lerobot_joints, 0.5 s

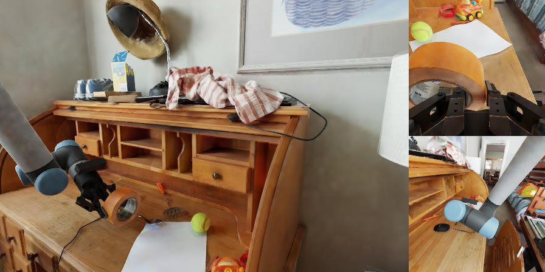R joints -191 -59 126 -170 -141 76, 478 -157 85, -3 -79 -61, -100 4 -1, 23. Camera 96 -761 453, 83 52 -19, 53 -85 0
{"j1.pos": -191.3, "j2.pos": -58.7, "j3.pos": 126.3, "j4.pos": -169.7, "j5.pos": -141.4, "j6.pos": 75.8, "grip.pos": 28}

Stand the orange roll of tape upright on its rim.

{"j1.pos": -189.3, "j2.pos": -50.3, "j3.pos": 127.8, "j4.pos": -182.9, "j5.pos": -149.5, "j6.pos": 72.5, "grip.pos": 0}
